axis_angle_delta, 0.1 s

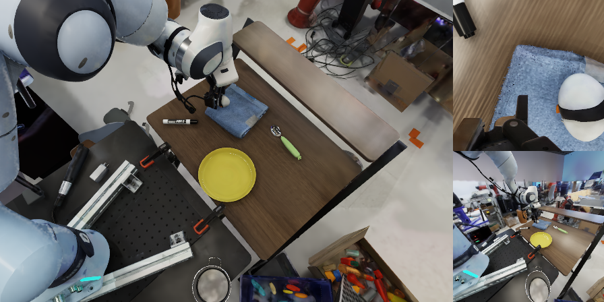R 585 179 28, -2 -1 -100, 89 46 -2, 66. Camera 245 -275 821, 27 33 -91, 77 -64 0

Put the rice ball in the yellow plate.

position: 1.1 -0.1 -1.5; rotation: 0.34 -0.61 0.72 1.6; gripper: 6.6
